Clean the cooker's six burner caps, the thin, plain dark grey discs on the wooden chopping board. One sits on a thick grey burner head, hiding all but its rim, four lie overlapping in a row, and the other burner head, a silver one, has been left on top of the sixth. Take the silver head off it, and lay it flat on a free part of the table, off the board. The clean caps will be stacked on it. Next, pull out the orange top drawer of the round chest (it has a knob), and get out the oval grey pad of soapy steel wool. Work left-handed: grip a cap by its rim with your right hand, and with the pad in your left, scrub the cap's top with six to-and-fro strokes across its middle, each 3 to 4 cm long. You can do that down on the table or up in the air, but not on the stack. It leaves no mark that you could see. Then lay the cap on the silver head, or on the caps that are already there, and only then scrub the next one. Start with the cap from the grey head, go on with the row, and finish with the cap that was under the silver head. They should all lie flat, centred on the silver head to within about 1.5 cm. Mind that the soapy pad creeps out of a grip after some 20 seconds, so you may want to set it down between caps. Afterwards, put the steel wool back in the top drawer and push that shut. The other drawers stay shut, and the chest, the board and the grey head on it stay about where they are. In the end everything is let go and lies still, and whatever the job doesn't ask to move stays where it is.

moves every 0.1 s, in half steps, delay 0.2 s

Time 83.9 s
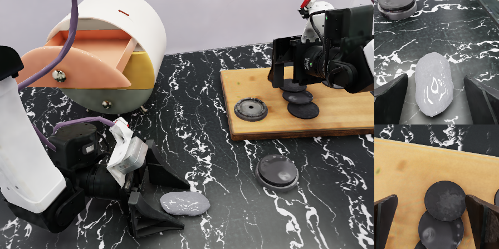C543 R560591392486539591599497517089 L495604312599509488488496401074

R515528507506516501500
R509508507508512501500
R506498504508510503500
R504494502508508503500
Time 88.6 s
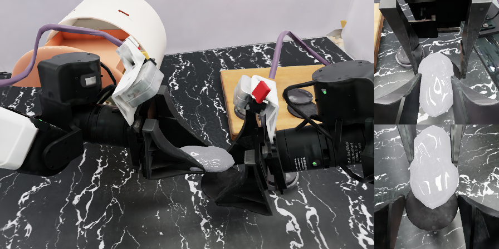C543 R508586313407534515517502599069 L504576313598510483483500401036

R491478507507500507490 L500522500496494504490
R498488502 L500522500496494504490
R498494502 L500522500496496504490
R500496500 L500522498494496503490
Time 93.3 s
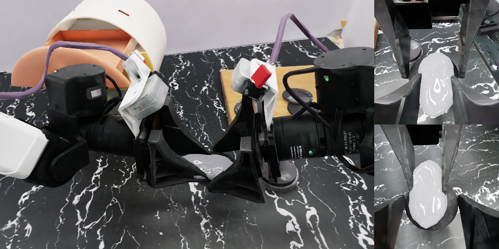C543 R506581315406529516516498599069 L506579312598509483483501401036

R500504498 L504516504496498504490
R500496502 L448504520496482504490
R496492504 L432494522498476502490
R498492504 L430488518500476502490
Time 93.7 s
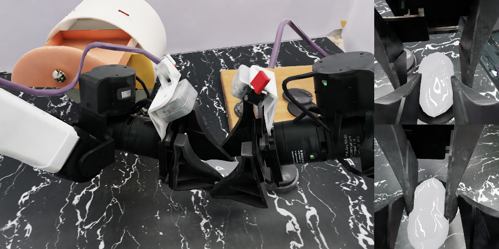C543 R507583314406531516516500599069 L513581311596510476476499403036

R498496502 L494494505500494502490
L551500494500512502490
R500504498 L569510492498516502490
L569516496498516504490
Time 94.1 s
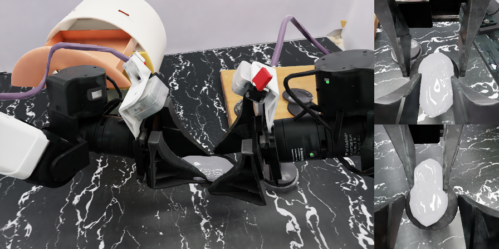C543 R506581315406529516516498599069 L506579312598510483483500401036

L503512506496496504490
R500494504 L448504520496480504490
R498492506 L430494520498476504490
R498492506 L430488518498476502490
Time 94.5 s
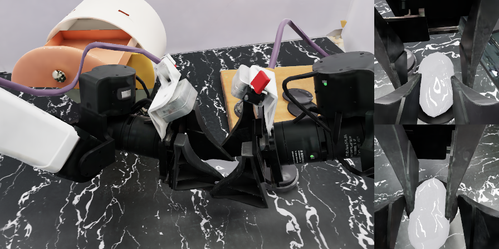C543 R507583314406531515516500599069 L513581311597510476476500403036

R498496504 L493494507500494502490
L551502494500512502490
R502508498 L567512492498516504490
R502504498 L569518494498516504490
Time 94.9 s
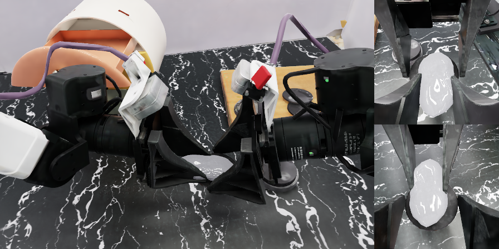C543 R506581315406529516516498599069 L506579312598510483483500401036

L504514504496498506490
L448508518494482505490
L434504519496478506490
L437502515496478504490
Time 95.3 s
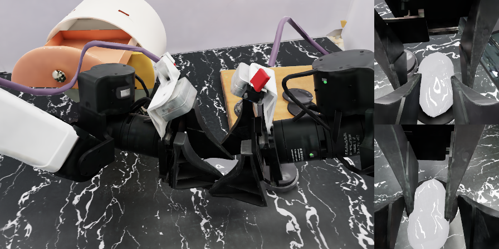C543 R506582314406531516516500599069 L513580311597510476476500403036

L463504511496486504490
R502504498 L481508506496492504490
R502504498 L487508507496494504490
R502506498 L490506505496494504490
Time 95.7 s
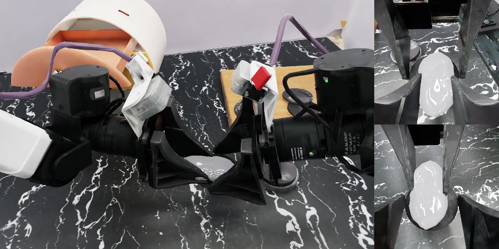C543 R506581315406529516516498599069 L506579312598510483483500402036

R502506498 L490506505496494504490
R502504498 L490506505496494504490
R502504498 L490506505496494504490
R502504498 L492506505498494504490
R502504498 L496506504
R500504498 L498506502
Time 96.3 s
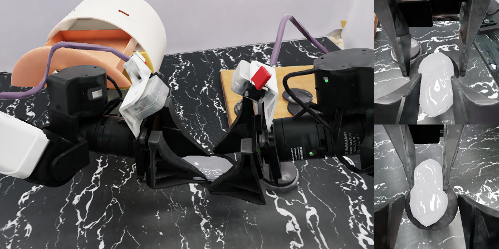C543 R506581315406529516516498599069 L505579313598510484484499401036

R500504498 L500506502
R500504498 L500504502
L500504502
L500504502
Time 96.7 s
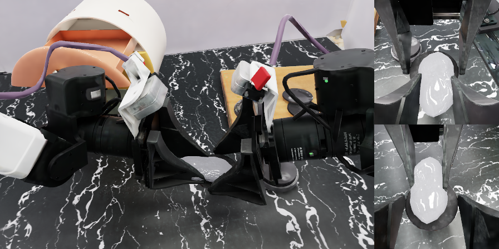C543 R506581315406530516516499599069 L505579313598511484484498401036

R502510500 L500492502
R502518500 L500478502
R502528500 L498472504
R500536500 L496464506
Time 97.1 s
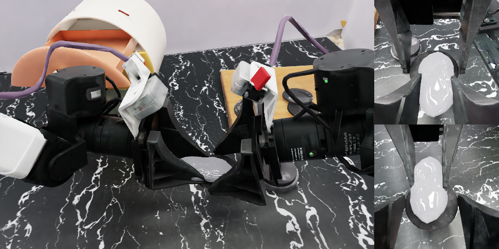C543 R506581315406530516516499599069 L504580313598511485485497401036

R523540508498504498490 L481470512504496494490
R549538518496506498490 L470472520509492491490
R586538531494510496490 L466492521515490489490
R609536539494510496490 L470512520517492487490
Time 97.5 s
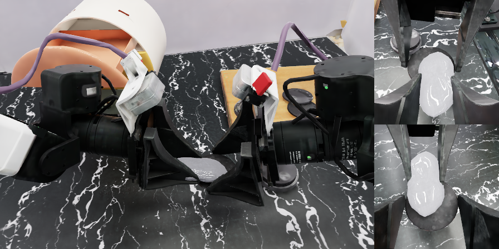C543 R507583316405527518517496598069 L501580313598514489490491401036

R619534538494506496490 L487546513517498487490
R620544526489502493490 L505568514519502486490
R598564502481494492490 L515566515523506484490
R573568490476490494490 L519546518532508483490
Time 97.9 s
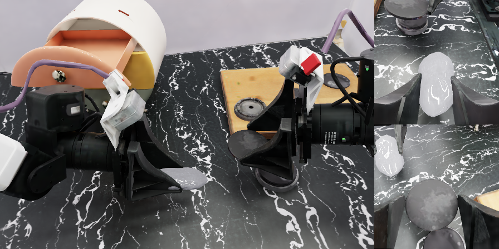C543 R524581329408523532531491595069 L495590314599516496498486401036

R538576477476486496490 L520516524538508479490
R517580467478486498490 L522504526540508479490
R501580464478488500490 L518500522529504486490
R499576466482490500490 L514498519519502492490
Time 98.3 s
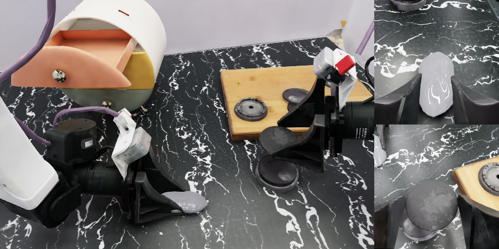C543 R536587334410526534533491594069 L495603314599514495496488401036

R499562466482492500490 L513494517510500495539
R499546466484494501490 L513496517508500497539
R499532466484494503490 L513496515508500497532
R499532464482494502490 L511498517506498497500
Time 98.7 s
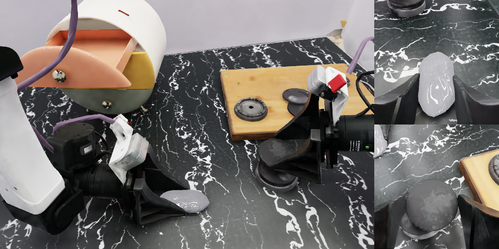C543 R536594334409528532530492595069 L495604314599510493494495400056

R499536462478494502490 L509498507506500497500
R499538460476496502490 L504496496
R499536464478496500490 L499496484
R499526470480498500490 L496494476
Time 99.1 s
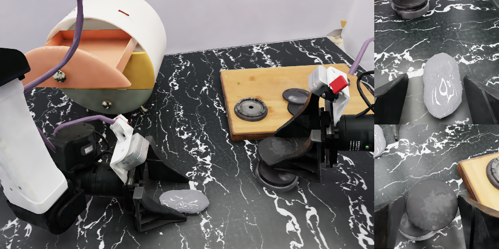C543 R536594333409526531529490595069 L496604315599509495495498400074

R500514482488498501490 L496494474
R499508490492500499490 L498494476
R501506494 L500494478
L500494478498506498500
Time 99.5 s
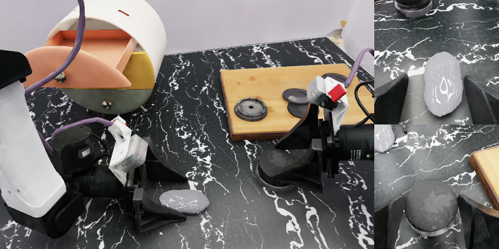C543 R536597330408528528528497596069 L495604316600510498498499400074

L500494478498506498500
L500494478498506498500
L502494480498506500500
L503494484498506500500
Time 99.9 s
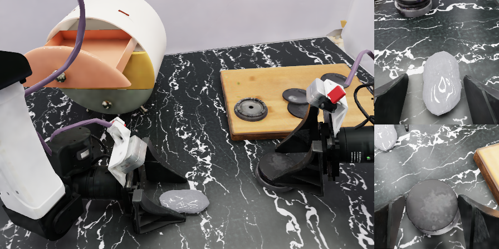C543 R536598329408529527528499596069 L495604315600509498498499400074

L503494488498506500500
L503494492
L501496494
L500496496
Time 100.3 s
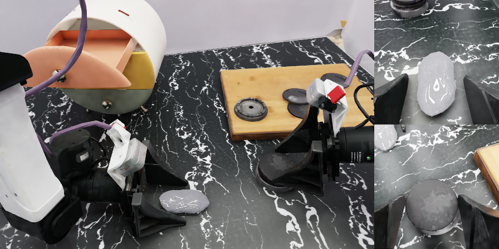C543 R536598329408529527528499596069 L495604313600510497497499400074

L500496498
hold
hold
L500498504
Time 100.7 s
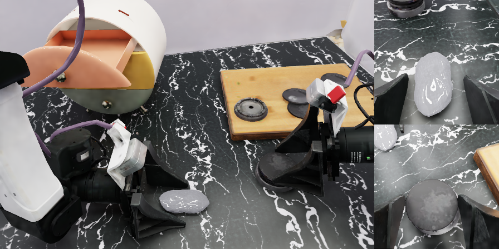C543 R536598329408529527528499596069 L495604313599510495496497400074

L502498504
L502498504
L502498504
L502498504
L502498504
L502498504
L502498504
L502498504
L502498504
L502498504
L500498504
L499498506
L499498506
R500500500 L497498508502506498500
R500502500 L495498512502514498500
R500502500500500502521 L495498510502514498500
R500502500500500502521 L495498508502512498500
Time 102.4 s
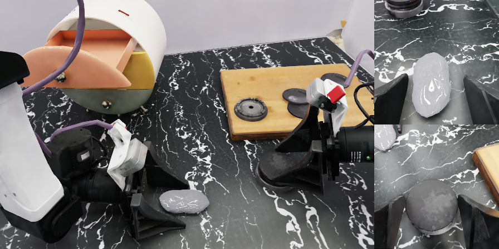C543 R536598329408529528529499596069 L495604312599510494494497400074

R498504498498500502519 L494498499500508500500
R498506496 L496498498500506500500
R499486494494500501500 L496496500
R501462494492500501500 L496496500
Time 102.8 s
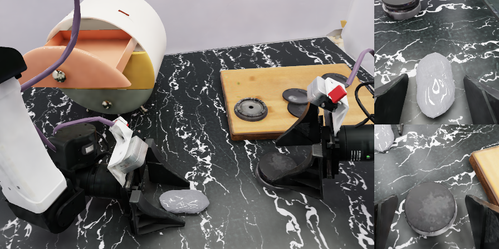C543 R536597330408528529528496596089 L495604313599509489490498401074

R514444525492520499500 L498496500
R527432560492540499500
R546456600486566497500
R562482624480586498500
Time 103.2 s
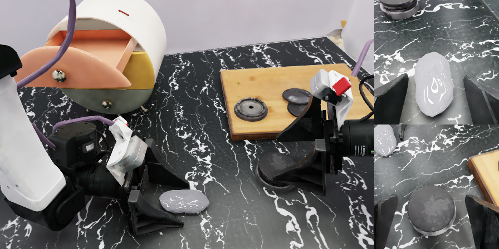C543 R536592331409528531531495595089 L495604313599509488488497401074

R572496643482598496500
R577492657488604497500
R580484665496608496500
R580476667500610496500
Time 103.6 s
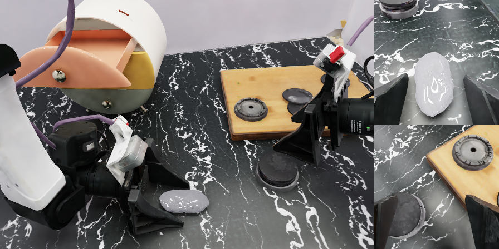C543 R544591345426535557561501579089 L495604313599509488488497401074

R584474666502612496500
R591472662502614496500
R583486637504600496500
R575504611504586496500
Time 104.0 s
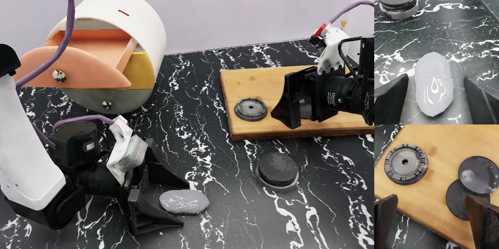C543 R553592366460541582590500544089 L495604313599509488488497401074

R555526563502560498500
R537532537504540498500
R520514524510524501500
R510500523516514501500
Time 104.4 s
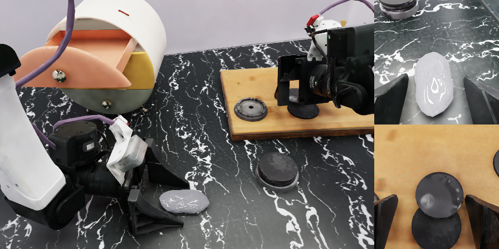C543 R562597380492545589599497510089 L495604313599509488488497401074

R504488520516510501500
R503488514512508501500
R503488508508508501500
R501488506506508501500
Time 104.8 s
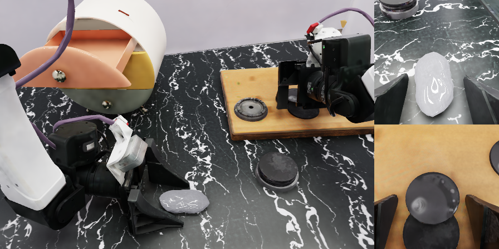C543 R564600381497543590600497505089 L495604313599509488488497401074

R501490506506506501500
R501490506506506501500
R501490506506506501500
R502494504
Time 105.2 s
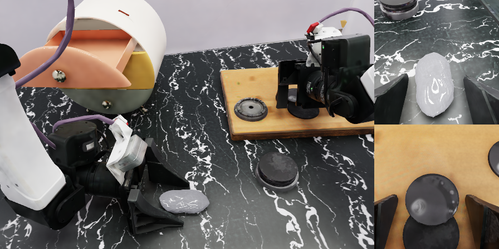C543 R564599382498542591600497504089 L495604313599509488488497401074

hold
hold
hold
hold
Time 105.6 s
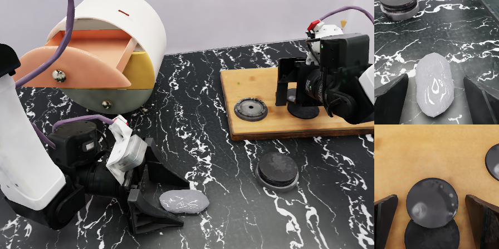C543 R564598383500540592600497501089 L495603313599509488488497401074

hold
R500504500
R500504500
R500504500
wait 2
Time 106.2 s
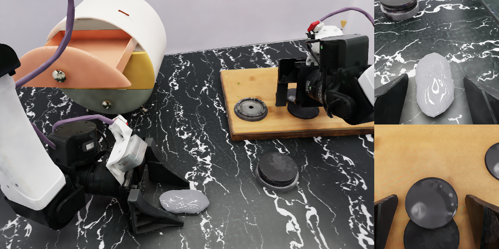C543 R564599383500540592600497501089 L495603313599509488488497401074

hold
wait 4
R500500500498498500466
R500500500498498500466
R500500500500498500475
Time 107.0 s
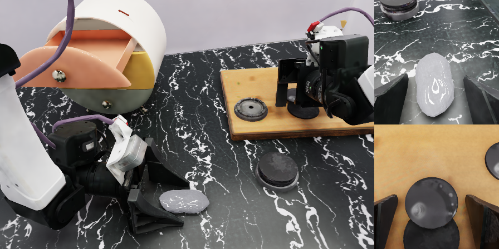C543 R564599383500540592600497501085 L495603313599509488488497401074

R498500500500498500487
R498500500500498500487
R498500500500498500487
R498476500 L500502500500500500460
R498454500 L500502502500500500460
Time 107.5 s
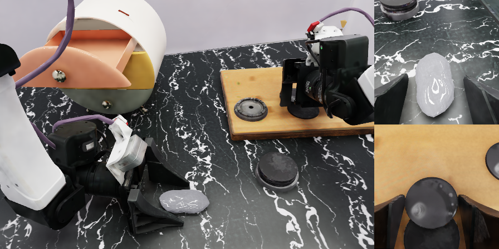C543 R564599383500540592600497501069 L495603313599509488488497401074

R487424485500490500490 L500502502500500500461
R478398472502482500490 L500502502500500500487
R447400437508460503490 L498502500500500500488
R422424401510438505490 L498502500500500500488
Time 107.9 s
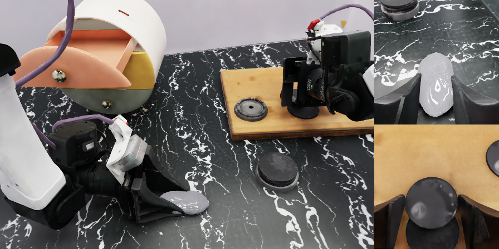C543 R563596380498542591600497504069 L495603313599509488488498401037

R403468367506422502490 L498502500500500500488
R388494352502410502490
R378490353506404502490 L500480500
R376480353510402505490 L504460498
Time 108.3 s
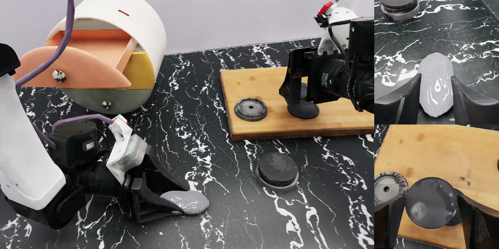C543 R555586367474538589596500528069 L495603313599509488488498401037

R376476351511402507490 L508422499
R377480345511402507490 L510394497
R381486341509402507490 L513386493492500503490
R385488338508402505490 L513388491486500505490
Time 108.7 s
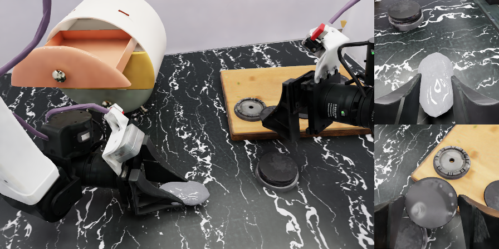C543 R538584346437534570575501566069 L495595314599508489488503401037

R388490350508410505490 L517404485479500508490
R389490360506416504490 L519414484475502510490
R404496406504442502490 L537458485475502512490
R416498449504464502490 L553494486477504514490
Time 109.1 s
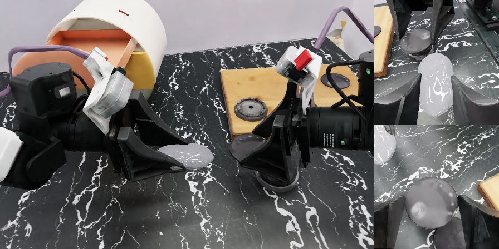C543 R520582324411530536537500593069 L497574316599506489488509401037

R447490489506486502490 L545546488477504514490
R467472513511496507490 L527574490477502514490
R482460523513502509490 L508584499481498510490
R486462521511504509490 L502576498487498507490
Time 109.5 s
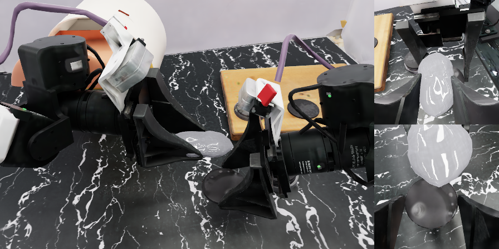C543 R509587312407533514516503599069 L504569314599508485484505401037

R488466519509504507490 L501554494494498503490
R488468519509504507490 L499540490
R489472515509502507490 L499524490
R493480509506502504490 L499522490
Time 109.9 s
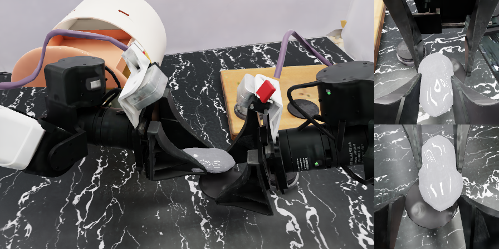C543 R508585313406531515516501599069 L505577315598510485485500401037

R496490502 L499524488494500503490
R498496500 L499524488492500503490
L499524490492500503490
L499518494494500503490
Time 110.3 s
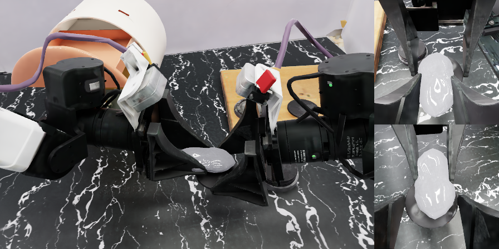C543 R507582315406528517517498598069 L505577315598510486485501401036

L498508496
L498506496
L498506496
L498506496
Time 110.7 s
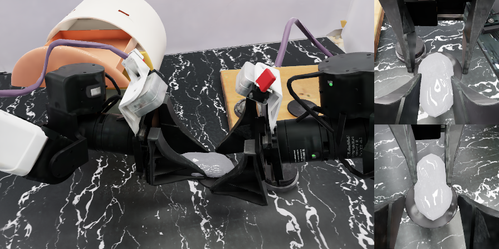C543 R507582315406528517518498598069 L505579314598510486486500401036

L498506496
L498506496
L498504498
L500504498
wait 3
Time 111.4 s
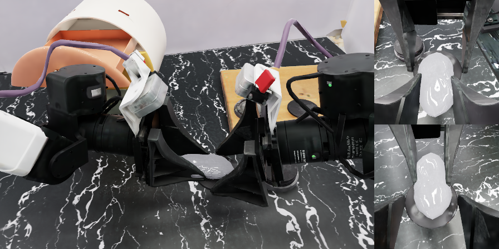C543 R507582315406529517518499598069 L504580314598511486486498401036

hold
L531500493500508498490
L563498487502518498490
L571504486502520498490
R496488504506498504490 L569506492502518498490
R496486504506498504490 L503502508500500500490
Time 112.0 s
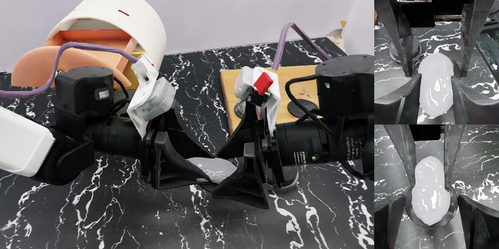C543 R507583314406531517518501598069 L509581312598511481481498402036

R496486504506498504490 L448498520498484500490
R496486504507498507490 L432488520500480500490
R496486504506498504490 L430484516500478498490
R498490502504498504490 L494490503500498498490
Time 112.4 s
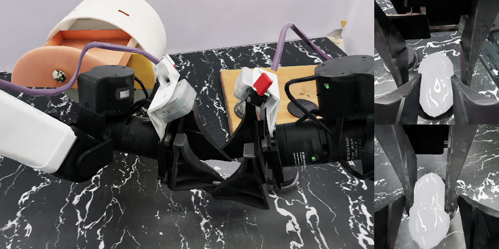C543 R507583315406531517518501598069 L511581312597511479479499402036

L551502490500514500490
R502502498 L567510490498520500490
L569514492498518502490
L502512502496500502490
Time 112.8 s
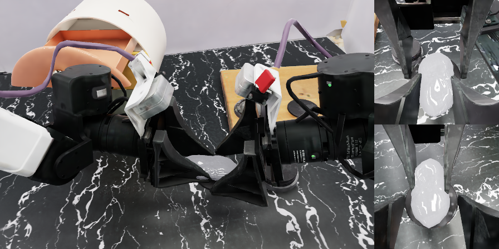C543 R507582315406529517517499599069 L508579313598510482481500402036

R498496498 L447506514494484503490
R498496500 L430498516496478502490
R500496502 L429492514496478502490
L492498505498496502490
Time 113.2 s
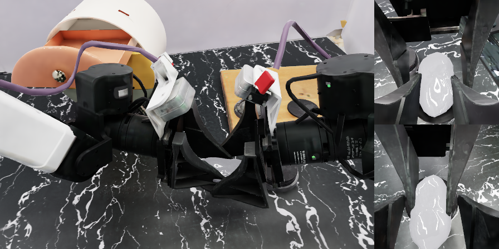C543 R507582314406529515516500599069 L511580312597510479479501402036

R502504500 L549504492498514502490
R504506500 L567514490496518502490
R502506500 L567520492496518502490
R502504500 L502516502494500503490
